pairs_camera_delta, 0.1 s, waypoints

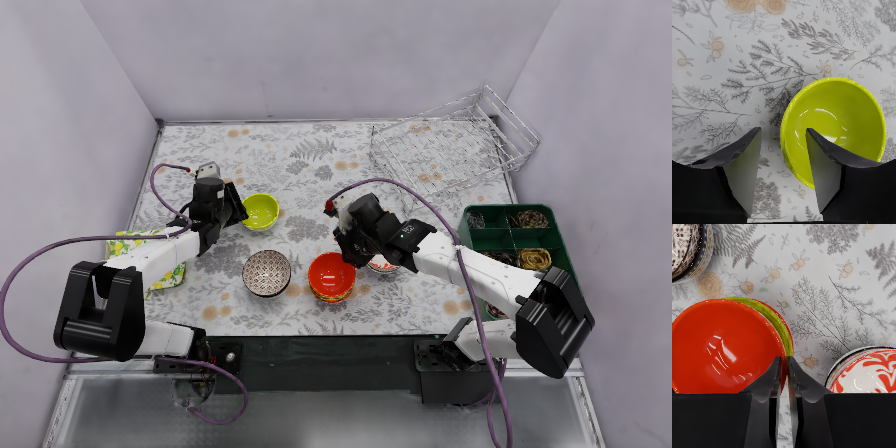R 23 76 841, -55 9 83, 65 -58 49, 5. L -272 -38 948, -4 -38 93, 95 -31 -9, 39. Camera 888, -1 -48 -88

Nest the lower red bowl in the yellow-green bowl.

R: position x=-2 y=+3 z=+9 rotation rx=+1.1 ry=-0.2 rz=-1.1 grip=-5 | L: position x=+1 y=+6 z=+11 rotation rx=+0.5 ry=+0.2 rz=-0.2 grip=-1
